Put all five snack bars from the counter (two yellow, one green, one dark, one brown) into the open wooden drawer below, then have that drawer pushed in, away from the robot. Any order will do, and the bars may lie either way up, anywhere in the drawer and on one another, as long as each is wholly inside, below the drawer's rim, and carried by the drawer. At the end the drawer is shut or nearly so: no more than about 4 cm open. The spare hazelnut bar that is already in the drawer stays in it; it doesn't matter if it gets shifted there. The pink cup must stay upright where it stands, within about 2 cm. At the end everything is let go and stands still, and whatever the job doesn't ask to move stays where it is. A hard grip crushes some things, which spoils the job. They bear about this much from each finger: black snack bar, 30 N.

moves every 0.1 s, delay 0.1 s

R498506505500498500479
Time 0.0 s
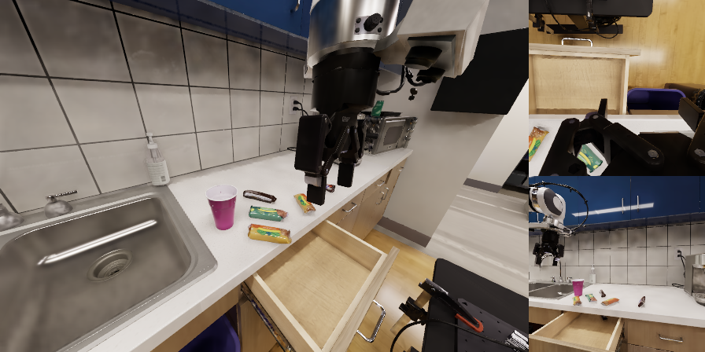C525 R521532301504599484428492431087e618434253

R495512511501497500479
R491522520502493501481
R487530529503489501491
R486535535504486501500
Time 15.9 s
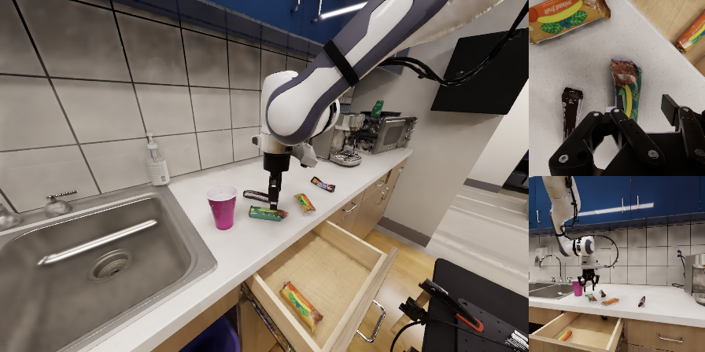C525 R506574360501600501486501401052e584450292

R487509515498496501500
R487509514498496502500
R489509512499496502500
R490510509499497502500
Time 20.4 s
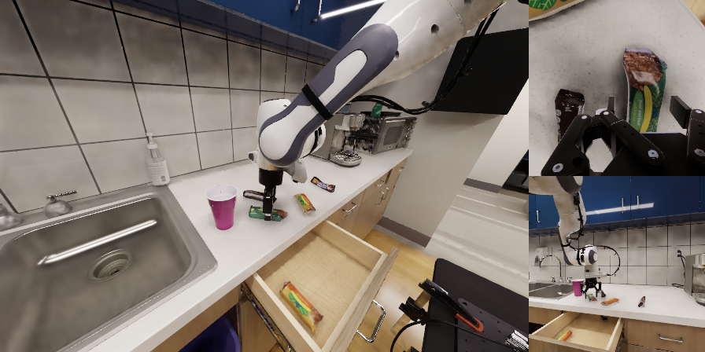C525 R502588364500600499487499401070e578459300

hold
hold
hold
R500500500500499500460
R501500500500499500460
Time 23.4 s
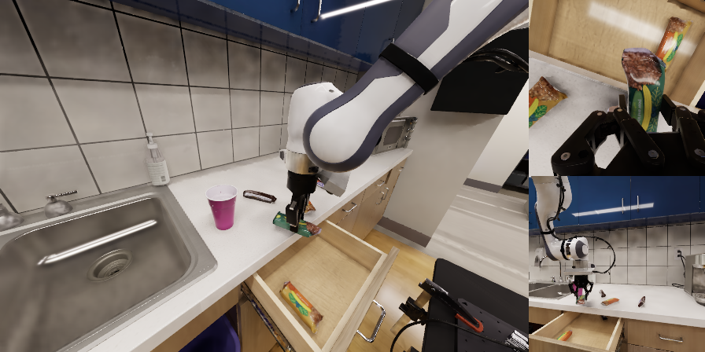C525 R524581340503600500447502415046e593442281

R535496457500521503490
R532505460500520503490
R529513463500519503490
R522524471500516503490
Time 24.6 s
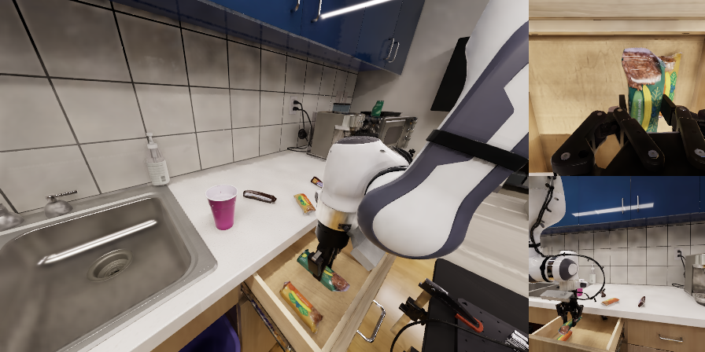C525 R537606323500600499424500435046e587446285

R494535506
R494531506
R494529506
R495523505
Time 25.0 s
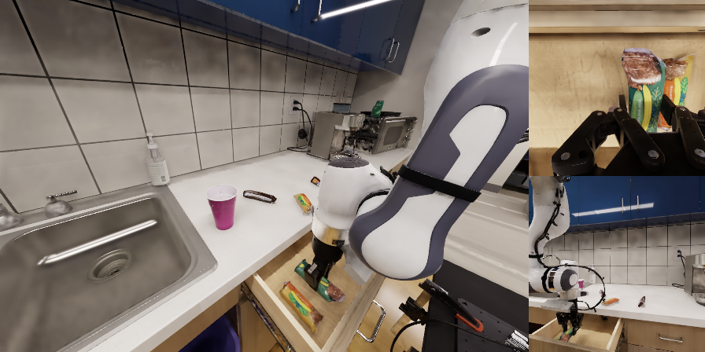C525 R537615323500600499424500435046e580452290

R495520505
R495518505
R496516505
R496515505
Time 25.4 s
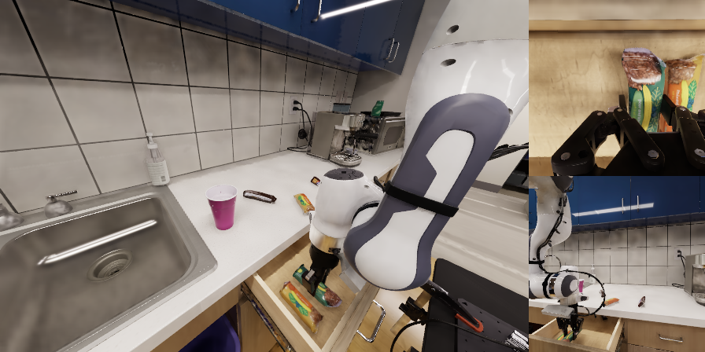C525 R536620323501600499424500435046e576456293

R497514505
R497513505
R497513504
R497512504
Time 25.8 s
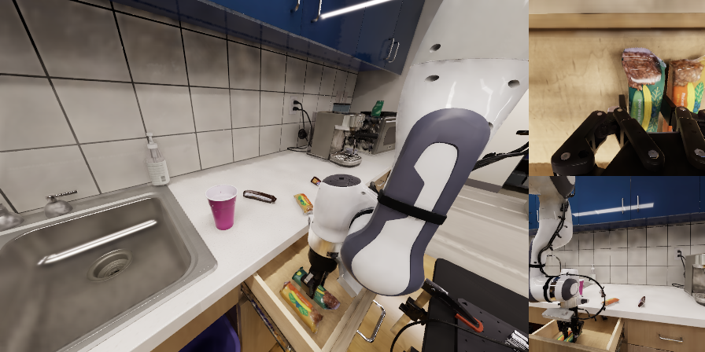C525 R536623323501600499424500435046e574458295

R497509504
R497506504
R497504504
R498502504
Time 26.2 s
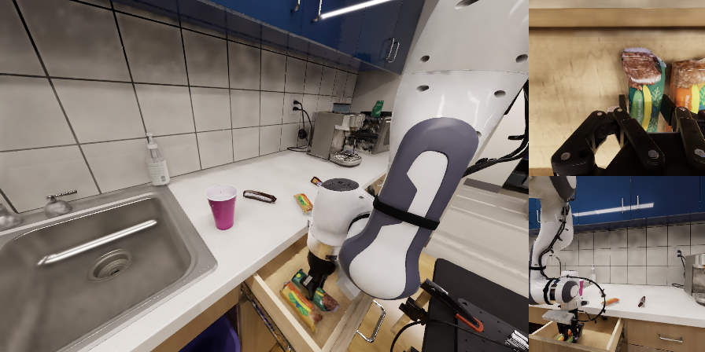C525 R536625324501600499424500435046e573460296

R498502503
R499501501
hold
hold
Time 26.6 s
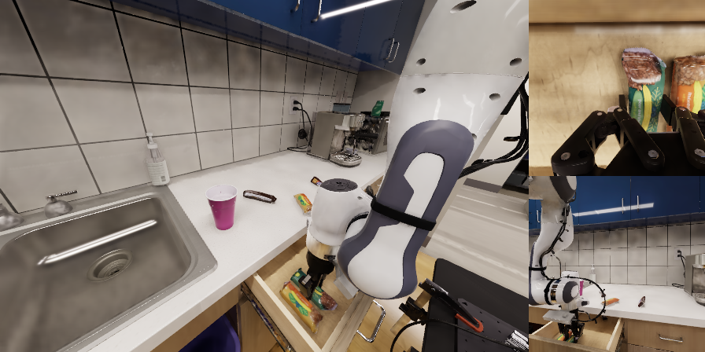C525 R535626324500600500424500435046e573461296

hold
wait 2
R500500500500500500514
R500500500500500500509
R500500500500500500509
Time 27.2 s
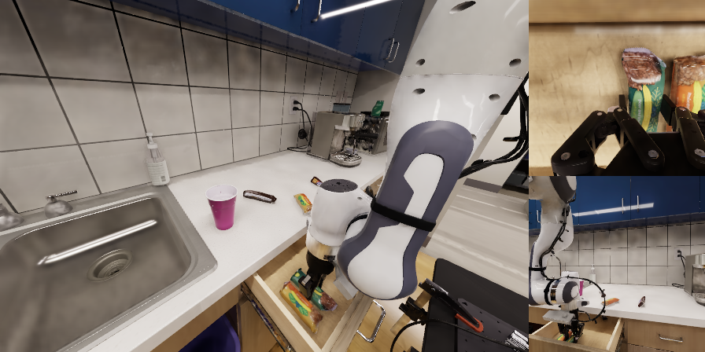C525 R535626324500600500424500435052e572461296

hold
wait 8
R501491500
R501483500
R501469501
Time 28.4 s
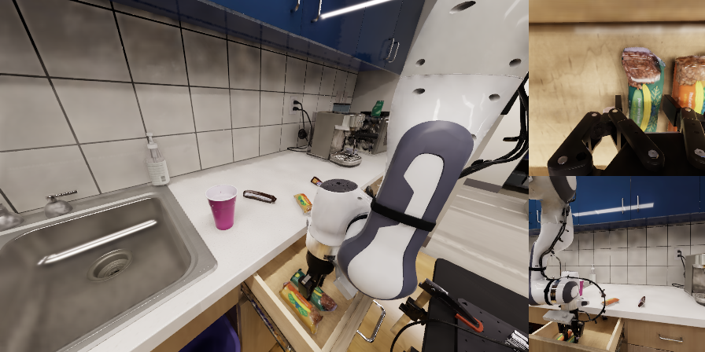C525 R535625325500600500424500435055e573460295

R502457501
R505448502
R508443503
R511442506
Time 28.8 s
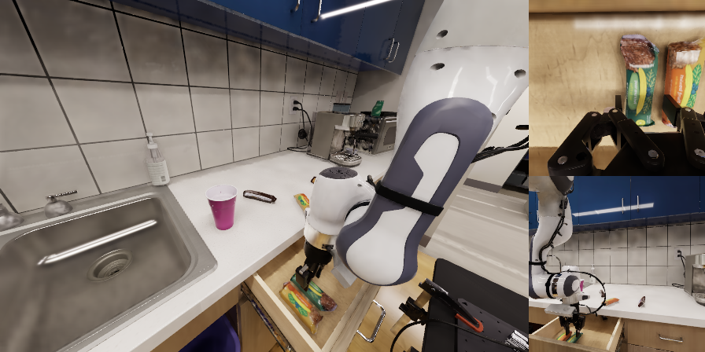C525 R533616328499600502423500436055e578454292

R512444508498501499500
R513446510498503499500
R512449511497505499500
R511450511497507499500
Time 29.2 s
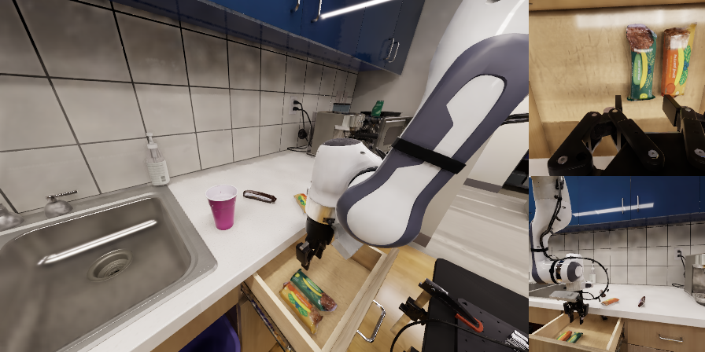C525 R533602334499600503421501439055e587446286

R509451512497510499500
R507453515497512500500
R505455519497514500500
R505459524496515500500
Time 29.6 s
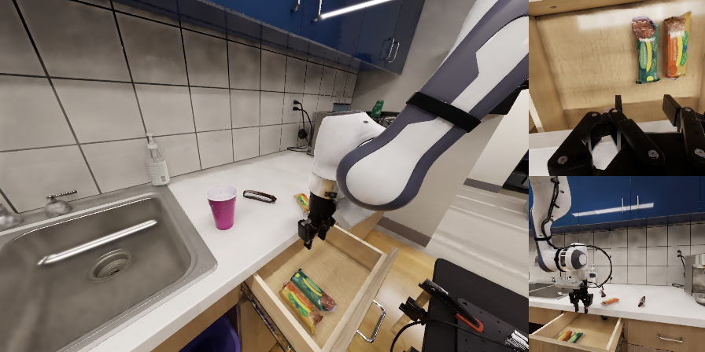C525 R535589340500600503415501447055e593442282

R505463527496515500500
R504469531496516500500
R503475534496516500500
R502481536496516500500
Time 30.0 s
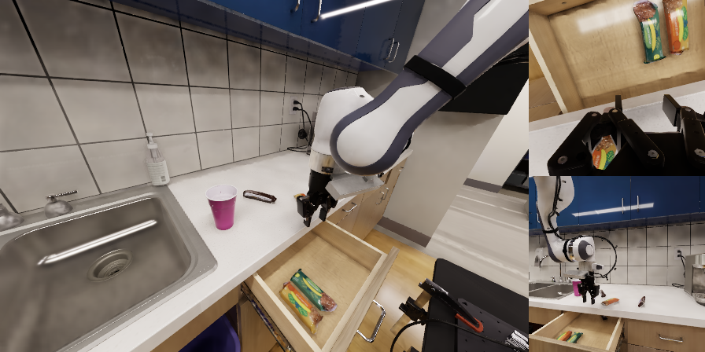C525 R536580351500600504408501460055e597441281

R501487538496515500500
R499494540495515500500
R498500541495514500500
R497503539495512500500
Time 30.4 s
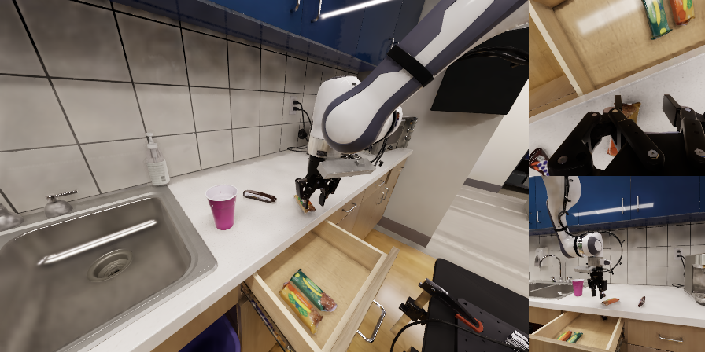C525 R537576363500600504404501474055e596442285

R496504535495510500500
R495503528495508500500
R495502517495506501500
R495501513495504501500
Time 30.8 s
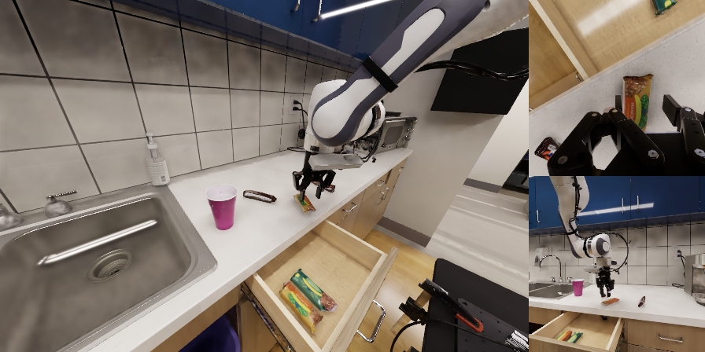C525 R537576374501600504402502481055e593445290

R496501510495503501500
R497500509495502501500
R497500508495502501500
R497500507495501501500
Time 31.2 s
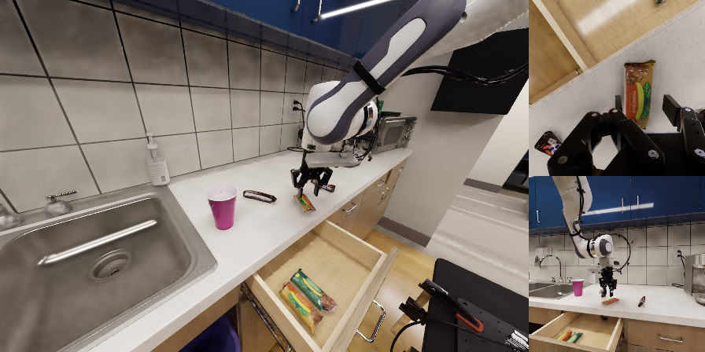C525 R537577378501600504401502483055e592447292

R497500506495501501500
R498500506495501501500
R498500505495501501500
R498500502495501501500
